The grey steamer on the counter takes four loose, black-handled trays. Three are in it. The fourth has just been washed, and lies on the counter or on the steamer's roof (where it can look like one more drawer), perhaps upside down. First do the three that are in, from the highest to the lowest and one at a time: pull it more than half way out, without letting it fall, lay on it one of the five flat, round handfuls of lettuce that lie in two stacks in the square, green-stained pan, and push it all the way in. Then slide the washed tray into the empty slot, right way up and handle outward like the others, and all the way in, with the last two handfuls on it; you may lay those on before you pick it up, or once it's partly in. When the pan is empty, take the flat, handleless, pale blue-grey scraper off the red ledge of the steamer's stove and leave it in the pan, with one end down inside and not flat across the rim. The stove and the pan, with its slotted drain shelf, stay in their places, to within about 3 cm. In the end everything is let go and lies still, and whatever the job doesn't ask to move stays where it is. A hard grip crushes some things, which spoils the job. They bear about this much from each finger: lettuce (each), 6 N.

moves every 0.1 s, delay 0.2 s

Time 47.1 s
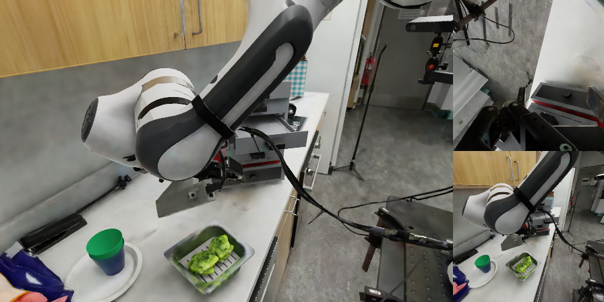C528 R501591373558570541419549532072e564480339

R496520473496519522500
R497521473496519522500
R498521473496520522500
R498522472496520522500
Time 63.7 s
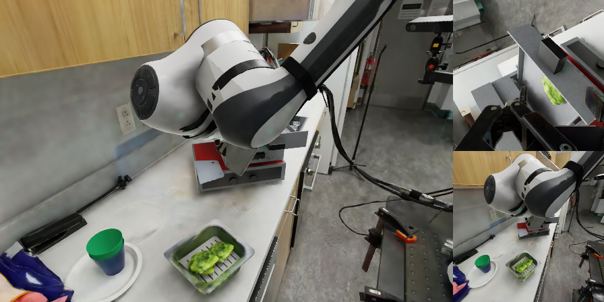C528 R518565391551544574452586483069e580465334

R502539498507491474500
R502538498507491474500
R502538499507491474500
R502530507506493477500
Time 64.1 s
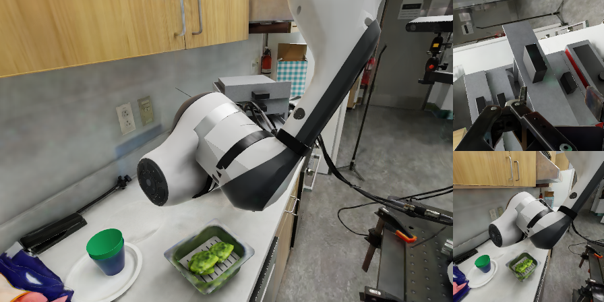C528 R519576390551528582471595486069e570473335

R503522516505495480500
R503509526503498486500
R504498532501500490500
R502491539499502493500
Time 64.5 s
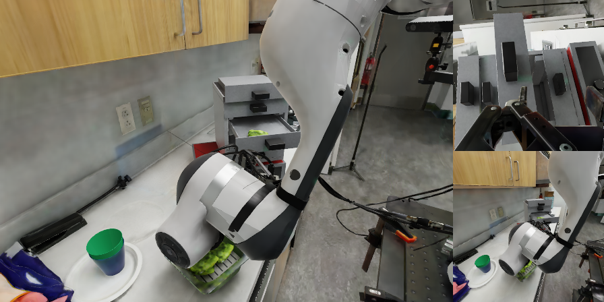C528 R519587392546512588489599492069e561483335

R499490544498502495500
R499494535497502496500
R499496538496502496500
R498498542496501496500
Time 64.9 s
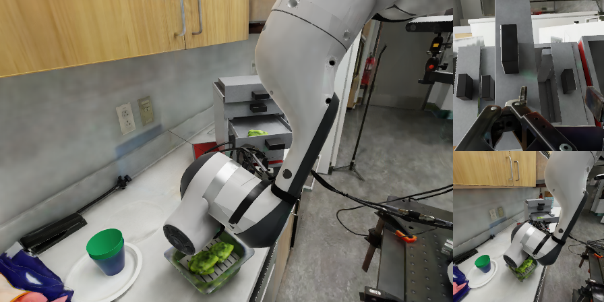C528 R518585403546507589493600496069e560486338

R499499536496501496500
R500499541496502496500
R499499544496502496500
R499500536496502496500
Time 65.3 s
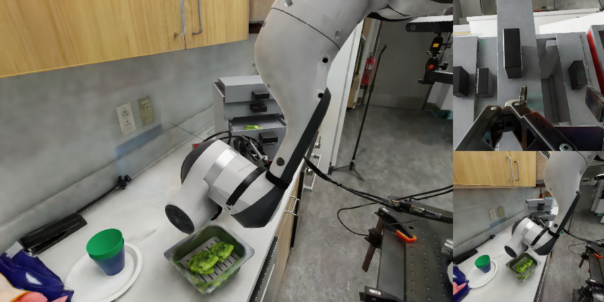C528 R517584413545508589492600495069e560486341

R498501539496502496500
R497501542497502496500
R498502535497502495500
R499502535497502495500
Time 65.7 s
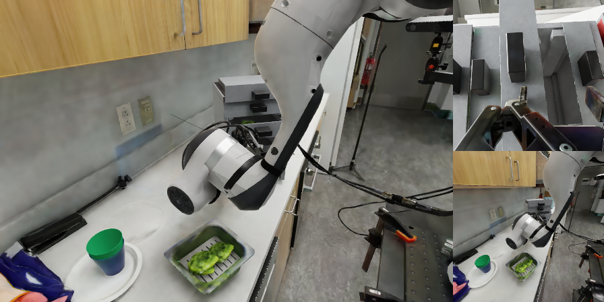C528 R516583423546508589492600495069e561487344

R499502535497502496500
R499502531497502496500
R499502528497502496500
R500503521496502496500
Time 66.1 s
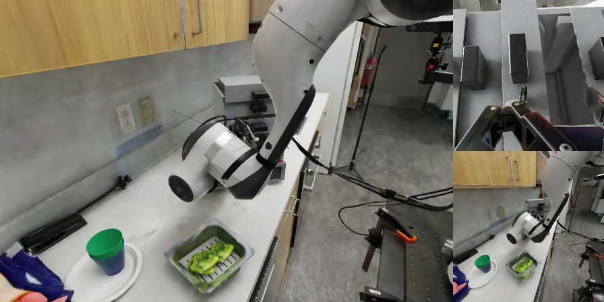C528 R514583432546508589493600495069e561489347

R500503516496501496500
R501503512496501496500
R501503512496501496500
R500514502498501495500
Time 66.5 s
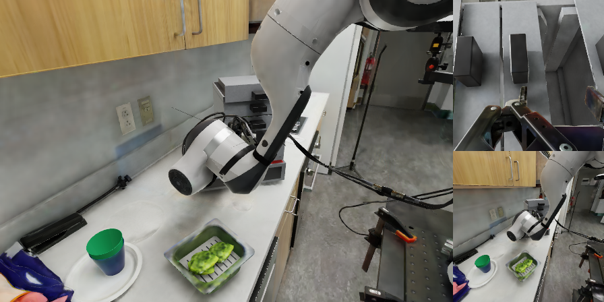C528 R514583436546508588493600495069e560490348

R500525492499501495500
R499534483501501494500
R499531481501501495500
R500527480503502496500
R502520482503503496500
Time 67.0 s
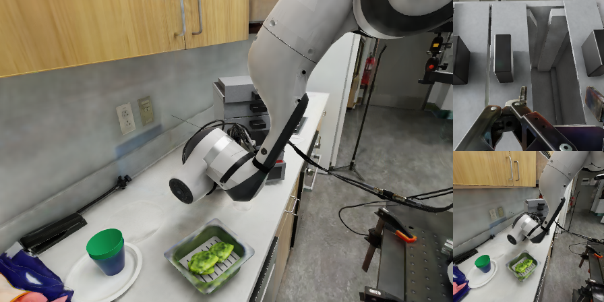C528 R513589434545507589495600494069e558493348

R504516484503504497500
R505514486502504497500
R506512488502505498500
R507510489501505498500
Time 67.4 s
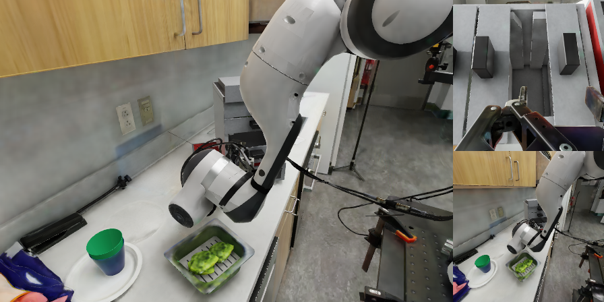C528 R512595428544503590498600497069e554500346

R508508490501505498500
R509508490500505498500
R509508489500505499500
R509508489500506499500
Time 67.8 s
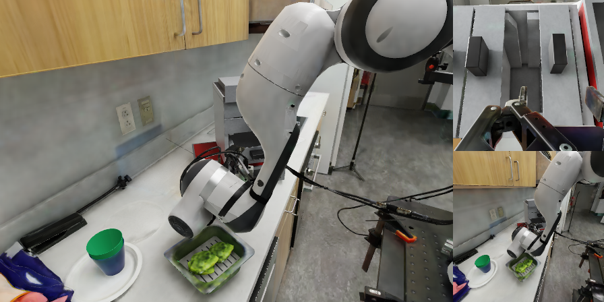C528 R511598426543501590499600499069e552503345

R509506490500506499500
R510504492500506498500
R510503494500506499500
R510502494500506499500
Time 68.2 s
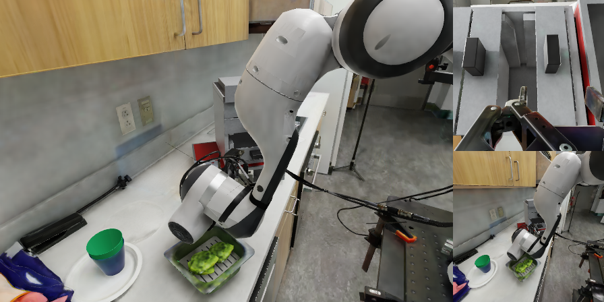C528 R511600425543500590499600500069e552504344

R510501495499506499500
R510501495499506499500
R508501496499505499500
R505501497499503499500
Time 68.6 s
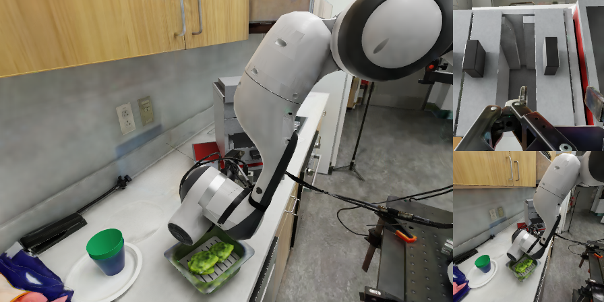C528 R512600424545500590499600501069e551505344

R503501499
hold
hold
hold
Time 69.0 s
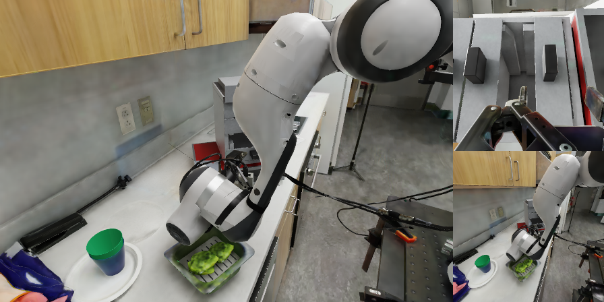C528 R513601423547500588499600501069e551506344

hold
R508500508499500499476
R515500515499500499476
R514500514499500499477
R517500516499499499493
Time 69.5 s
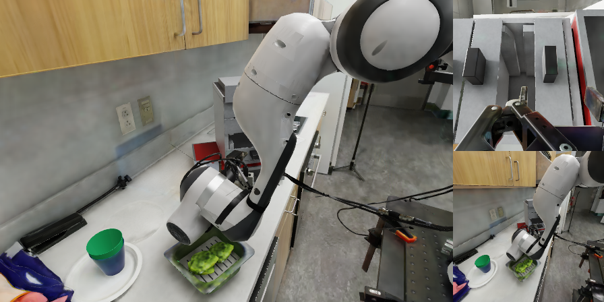C528 R514601424548500588500600500059e551506345

R516500515
R515500515500496500500
R510499512500495500500
R508497512500495501500
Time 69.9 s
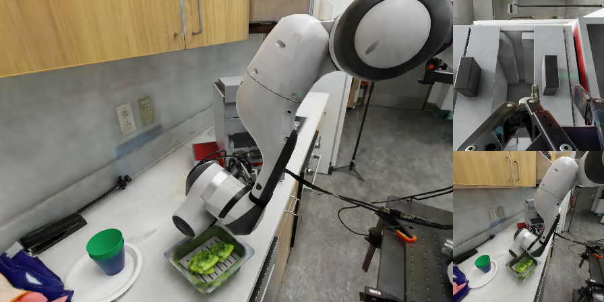C528 R519601428551500586501600500045e552506348

R507496511500494501500
R507495511500494502500
R507495511500494502500
R508494511500494502500
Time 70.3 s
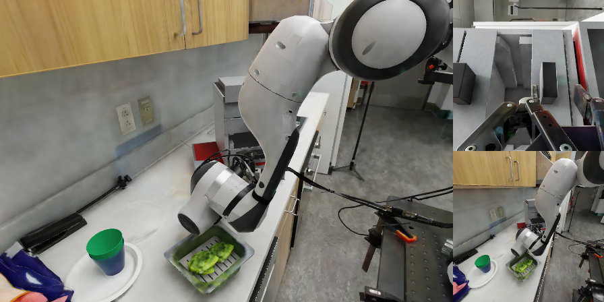C528 R522602430552499586502600500045e553506349

R508494511501494502500
R507495510501494502500
R504495508501494503500
R502495506501494503500
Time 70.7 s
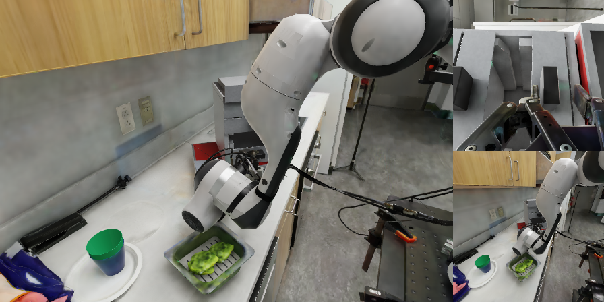C528 R524602432552499586503600499045e553505350

R501495504501494503500
R501495504501494503500
R501495504501494503500
R502495502500496502500
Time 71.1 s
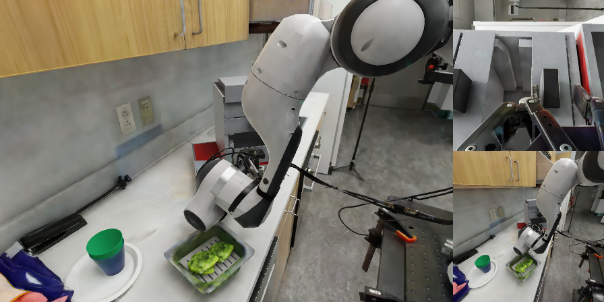C528 R524602433551499586502600500045e554504350

R504497500
R503499499
R502501498
R500502499
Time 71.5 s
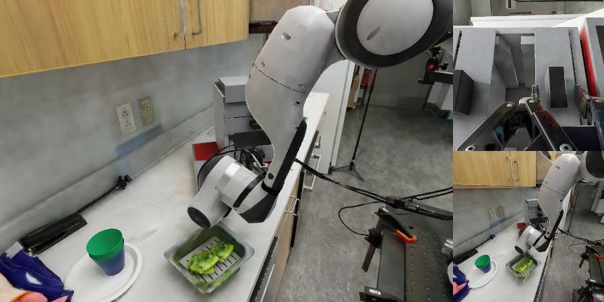C528 R524601434548501588499600500045e555501350

R499502499
R498501500
R498501500
R498501500
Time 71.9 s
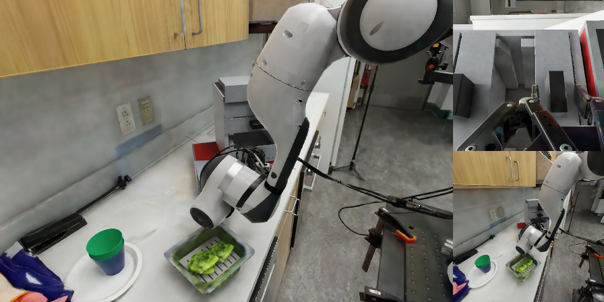C528 R525601434547501588500600499045e555501349

R498501501
R498501501
R499501501
R499502501
R499502501500500500460
R499502500500500500460
R499502500500500500460
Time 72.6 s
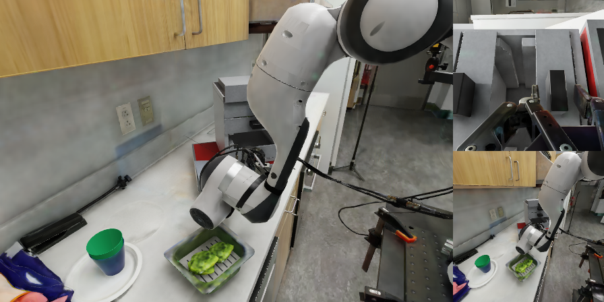C528 R525600434547500588500600500044e555501349

R499502500500500500474
R501501492500500500481
R503501484500500500481
R506500472500500500481
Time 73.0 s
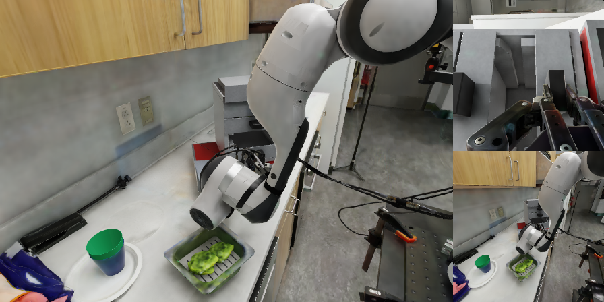C528 R525601434547500588500600500020e555501349

R509500462
R514499453
R517499447
R518499444
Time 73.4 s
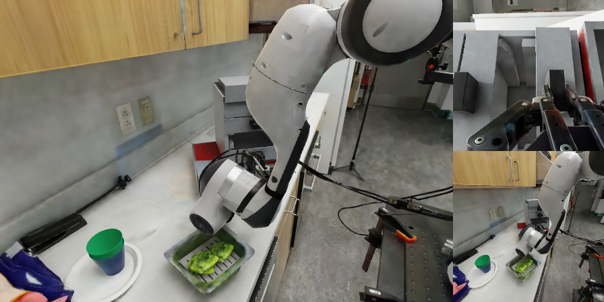C528 R524601429546498589501600502020e554500347

R519499443497502501490
R519499446497502501490
R519499450497502501490
R519499457497502501490
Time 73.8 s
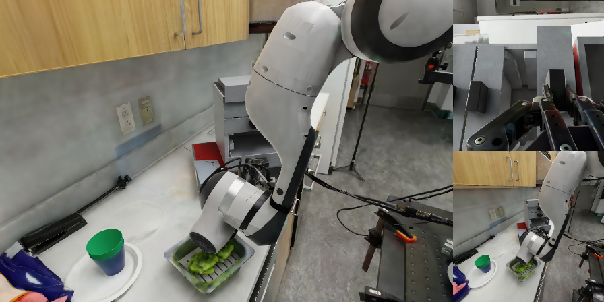C528 R526601418546498589501600502020e553499343

R518499467497502501490
R518499471498502501490
R518499473498502501490
R518499474498503501490
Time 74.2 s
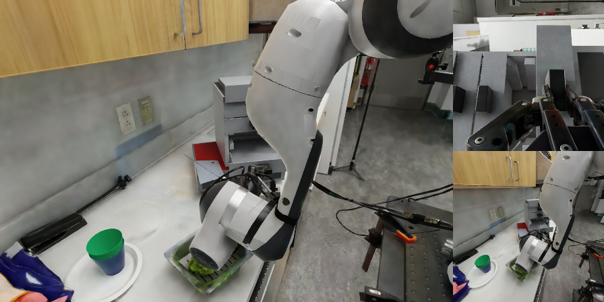C528 R527601409546498589501600502020e553498339

R518499473498503501490
R518499473497503500490
R518499472497503500490
R518499472497503500490
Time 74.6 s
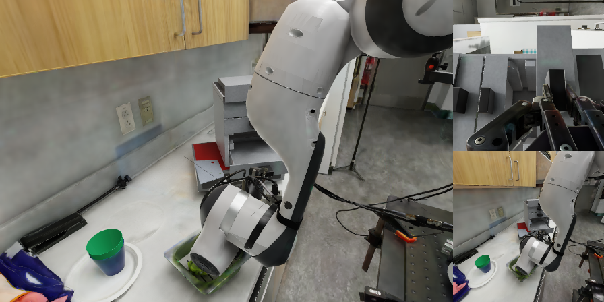C528 R527601407546498589501600502020e553498338

R518499474497503501490
R517499477497502501490
R517499480497502501490
R517499481497503501490
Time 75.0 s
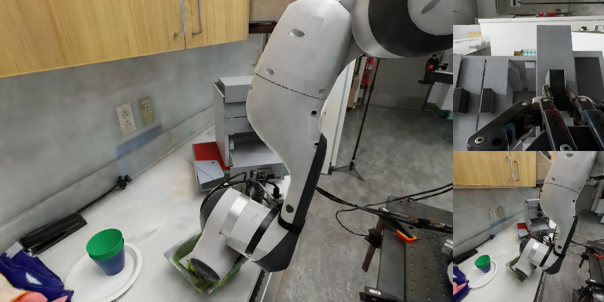C528 R528601404546498589501600502020e553498337

R516499482497503501490
R516498482497503501490
R514498485498502501490
R510498490
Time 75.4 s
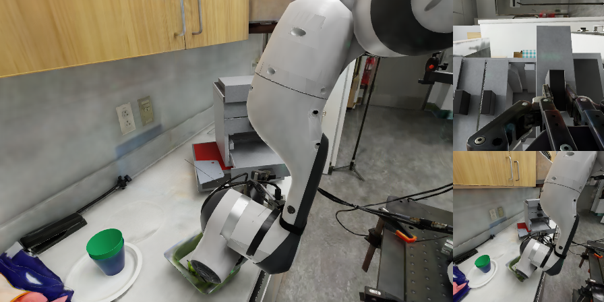C528 R529601402546498589501600502020e553497337

R505497498
R501497505
R498496508
R497497509
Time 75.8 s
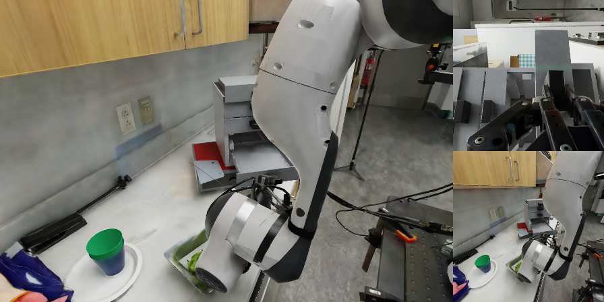C528 R533602397547500588500600500020e554495336

R497497508
R496497507
R495498505
R495499504
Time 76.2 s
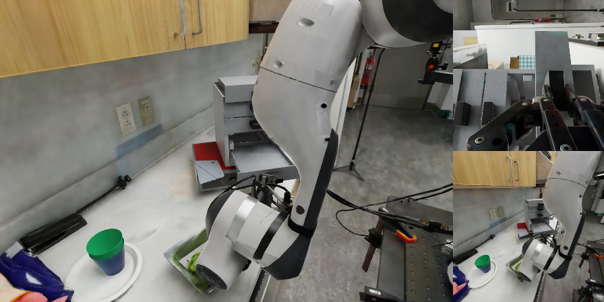C528 R533601398548501588500600500020e554494337

R495499503
R495499502
R495500501
R496500500
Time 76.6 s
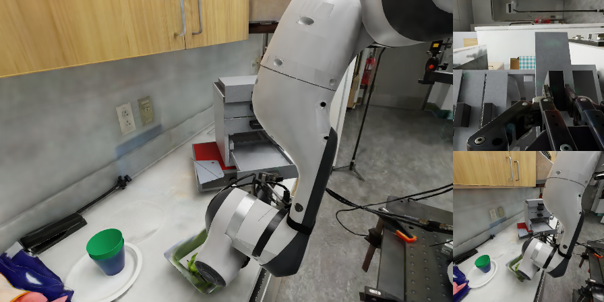C528 R533601399549501587499600500020e554494337

R497500500
R498500499
hold
hold
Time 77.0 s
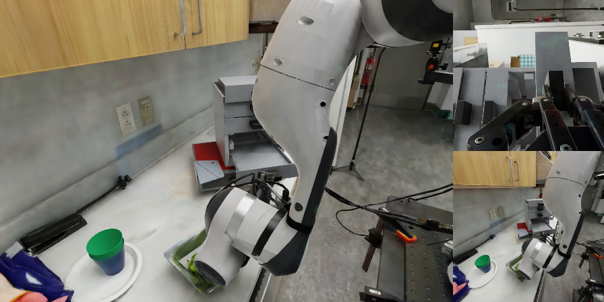C528 R532601399548500588499600500020e554494337

hold
hold
R499501499500500499540
R499501499500500499540
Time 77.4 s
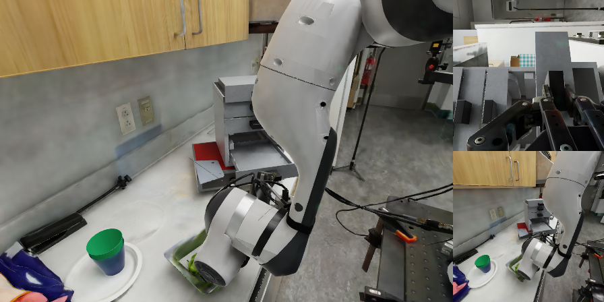C528 R532601399548500588500600500020e554494337

R489498490500503503540
R479495480500505506540
R472493471499508509530
R474494468498513513517
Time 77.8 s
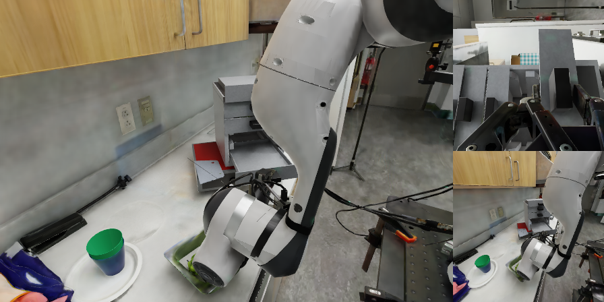C528 R530600399547500588499600501049e554494336

R478497469497516517500
R482500475497519520500
R486502479498520522500
R489503481499521523500
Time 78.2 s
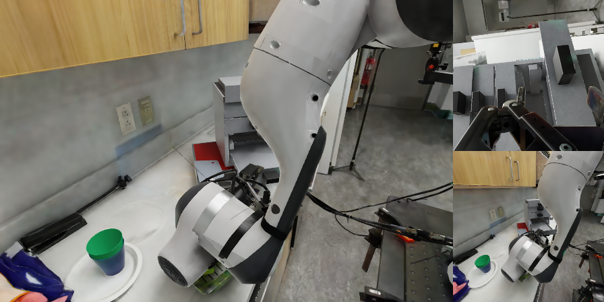C528 R519595390555509583485599500073e553494333

R490504480499521524500
R490505480498521524500
R489505480498522524500
R488506479498522524500
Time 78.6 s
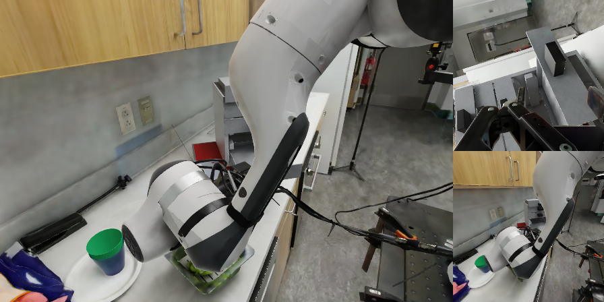C528 R515594386563520575467594503073e553494333

R487506479498522525500
R486507478497521525500
R485508477497521526500
R485508476497521526500
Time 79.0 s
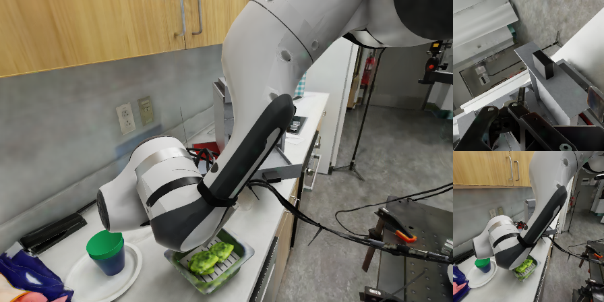C528 R509593381570536562447584511073e554494334

R485507476497521526500
R485507475497521526500
R485507475497521526500
R485508474497521525500
